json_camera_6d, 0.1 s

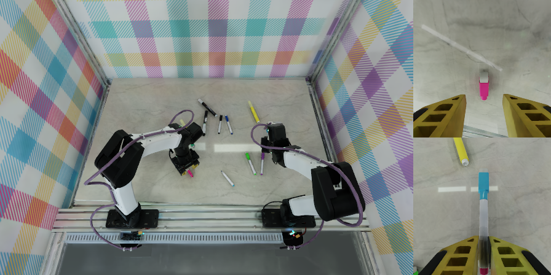R 281 18 1015, 7 -19 98, 100 2 -7, 8. L -77 138 979, 12 63 76, 83 -48 27, 37. Camera 952, -1 -50 -87
{"right": {"position": [0.281, 0.018, 1.015], "rotation": [0.007, -0.982, -0.189, 0.997, 0.020, -0.069], "gripper": 0.008}, "left": {"position": [-0.077, 0.138, 0.979], "rotation": [-0.543, -0.602, 0.585, 0.831, -0.484, 0.273], "gripper": 0.037}}

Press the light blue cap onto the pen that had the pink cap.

{"right": {"position": [0.275, 0.013, 1.033], "rotation": [-0.018, -0.968, -0.251, 1.000, -0.015, -0.014], "gripper": 0.000}, "left": {"position": [-0.077, 0.138, 0.979], "rotation": [-0.543, -0.602, 0.585, 0.831, -0.484, 0.273], "gripper": 0.038}}
